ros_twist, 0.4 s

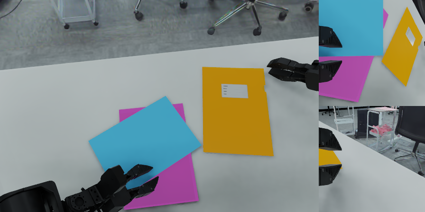R 571 -434 50, 62 56 -56, -36 -43 -83, 29. L 255 29 37, 33 -66 -67, -90 -44 0, 27. Camera 165 12 770, 39 -4 -92, -11 -99 0

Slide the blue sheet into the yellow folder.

right_twist: {linear: {x: 0.001, y: -0.016, z: -0.017}, angular: {x: 0.08, y: 0.08, z: -0.19}}
right_gripper: {position: 0.035}
left_twist: {linear: {x: 0.000, y: 0.000, z: 0.000}, angular: {x: 0.00, y: 0.00, z: 0.00}}
left_gripper: {position: 0.028}
